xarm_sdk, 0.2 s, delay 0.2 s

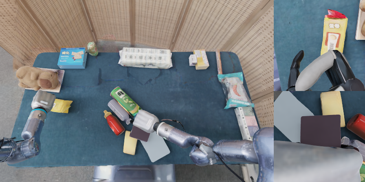R 330 -38 109, -26 2 -97, 27 96 -6, 89, tips -33 81 128, -50 157 131, -43 84 83, -61 79 76, -73 80 61. L 400 451 137, -16 26 -95, 98 -3 -17, 83, tips 20 81 132, 32 153 141, 29 76 82, 46 81 73, 59 83 56. Camera 226 -9 858, 36 1 -93, 3 -100 0
right.set_servo_cartesian([329.6, -38.4, 109.3, -176.7, -14.5, 163.2])
right.set_gripper_position(780)
right.move_thumb(-33.2, 81.0, 128.4)
right.move_index(-49.9, 156.7, 131.5)
right.move_middle(-43.1, 84.2, 82.6)
right.move_ring(-60.6, 79.2, 76.5)
right.move_little(-72.6, 80.2, 60.9)
left.set_servo_cartesian([399.7, 451.1, 137.1, -169.8, -14.6, 85.4])
left.set_gripper_position(709)
left.move_thumb(19.7, 81.4, 132.4)
left.move_index(31.6, 153.0, 141.5)
left.move_middle(28.6, 75.9, 81.9)
left.move_ring(46.0, 81.4, 72.8)
left.move_little(59.2, 82.8, 56.0)

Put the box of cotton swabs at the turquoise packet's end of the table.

right.set_servo_cartesian([328.2, -39.8, 96.3, -176.7, -14.4, 163.0])
right.set_gripper_position(850)
right.move_thumb(-33.1, 81.4, 128.2)
right.move_index(-49.9, 156.3, 131.6)
left.set_servo_cartesian([399.7, 451.0, 137.1, -169.7, -14.5, 85.4])
left.set_gripper_position(754)
left.move_thumb(19.6, 81.8, 132.1)
left.move_index(31.7, 152.5, 141.5)
